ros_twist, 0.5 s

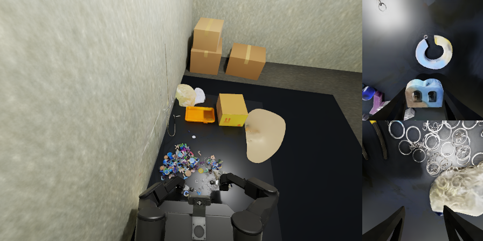R 346 -254 108, -1 -9 -100, 100 -1 -1, 53. L 322 83 32, -2 -4 -100, -98 22 1, 46. Camera -53 69 1472, 62 3 -79, 5 -100 0

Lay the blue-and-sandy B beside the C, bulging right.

right_twist: {linear: {x: 0.000, y: 0.000, z: 0.000}, angular: {x: 0.00, y: 0.00, z: 0.00}}
right_gripper: {position: 0.053}
left_twist: {linear: {x: -0.033, y: 0.011, z: -0.005}, angular: {x: 0.02, y: 0.03, z: 0.24}}
left_gripper: {position: 0.035}
